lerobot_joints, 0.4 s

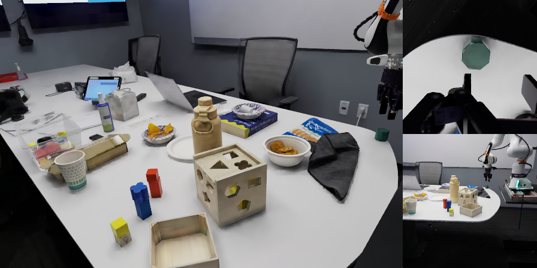R joints -64 34 3 -123 -1 155 -101, 265 -490 109, -1 2 -100, -63 78 2, 55. Camera 78 555 481, 68 -60 -42, -69 -72 -8
{"j1.pos": -64.1, "j2.pos": 33.5, "j3.pos": 2.5, "j4.pos": -122.6, "j5.pos": -1.1, "j6.pos": 154.9, "j7.pos": -101.2, "grip.pos": 63}

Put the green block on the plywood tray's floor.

{"j1.pos": -64.4, "j2.pos": 36.4, "j3.pos": 2.9, "j4.pos": -120.1, "j5.pos": -1.2, "j6.pos": 156.5, "j7.pos": -102.5, "grip.pos": 62}
